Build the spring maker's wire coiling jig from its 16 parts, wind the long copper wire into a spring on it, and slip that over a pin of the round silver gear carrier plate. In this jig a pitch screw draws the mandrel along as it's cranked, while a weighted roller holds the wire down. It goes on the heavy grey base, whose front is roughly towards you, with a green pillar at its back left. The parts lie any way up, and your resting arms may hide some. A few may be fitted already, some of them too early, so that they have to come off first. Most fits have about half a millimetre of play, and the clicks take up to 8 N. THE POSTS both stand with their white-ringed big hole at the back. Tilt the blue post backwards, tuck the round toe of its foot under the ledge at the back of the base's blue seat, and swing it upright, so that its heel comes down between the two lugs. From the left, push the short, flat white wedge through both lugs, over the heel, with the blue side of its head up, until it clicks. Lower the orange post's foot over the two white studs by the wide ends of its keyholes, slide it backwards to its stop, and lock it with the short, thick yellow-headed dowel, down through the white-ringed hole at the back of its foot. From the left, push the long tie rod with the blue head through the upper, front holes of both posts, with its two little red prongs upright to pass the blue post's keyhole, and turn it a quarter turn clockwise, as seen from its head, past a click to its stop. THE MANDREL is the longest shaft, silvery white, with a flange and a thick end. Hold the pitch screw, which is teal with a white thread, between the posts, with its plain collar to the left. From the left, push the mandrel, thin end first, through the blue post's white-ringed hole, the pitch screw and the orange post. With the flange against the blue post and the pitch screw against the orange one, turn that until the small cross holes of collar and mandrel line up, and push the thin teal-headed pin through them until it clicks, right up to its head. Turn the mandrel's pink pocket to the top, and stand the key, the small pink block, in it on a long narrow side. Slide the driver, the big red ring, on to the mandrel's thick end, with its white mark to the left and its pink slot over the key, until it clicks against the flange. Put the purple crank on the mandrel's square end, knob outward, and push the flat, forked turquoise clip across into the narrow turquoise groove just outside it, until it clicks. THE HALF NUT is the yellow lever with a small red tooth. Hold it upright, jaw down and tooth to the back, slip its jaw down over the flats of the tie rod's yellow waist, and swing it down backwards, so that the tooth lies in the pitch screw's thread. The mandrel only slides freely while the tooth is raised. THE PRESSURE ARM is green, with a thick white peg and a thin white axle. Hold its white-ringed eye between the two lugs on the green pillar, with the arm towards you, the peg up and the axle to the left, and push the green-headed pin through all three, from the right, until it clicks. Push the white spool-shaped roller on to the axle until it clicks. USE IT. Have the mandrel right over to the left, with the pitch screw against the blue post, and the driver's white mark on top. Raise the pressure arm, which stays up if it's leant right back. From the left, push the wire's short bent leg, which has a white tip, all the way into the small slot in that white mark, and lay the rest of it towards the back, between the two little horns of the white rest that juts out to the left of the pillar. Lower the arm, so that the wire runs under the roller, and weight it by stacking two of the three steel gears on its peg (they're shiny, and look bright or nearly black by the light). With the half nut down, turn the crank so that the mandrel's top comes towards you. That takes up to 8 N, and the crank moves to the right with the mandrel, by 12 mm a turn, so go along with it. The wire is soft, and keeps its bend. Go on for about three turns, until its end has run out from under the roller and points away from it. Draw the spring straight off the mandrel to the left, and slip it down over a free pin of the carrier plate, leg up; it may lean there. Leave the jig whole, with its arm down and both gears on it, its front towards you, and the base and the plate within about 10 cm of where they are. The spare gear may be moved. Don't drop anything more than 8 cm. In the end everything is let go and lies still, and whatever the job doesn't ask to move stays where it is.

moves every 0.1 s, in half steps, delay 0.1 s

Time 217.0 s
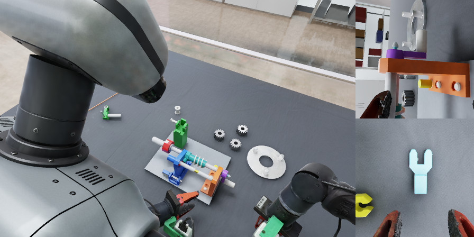C549 R563659288481597482431500573029 L517651308585530544483594469051

R492542494
R486554490
R484550488498498502500
R484542490
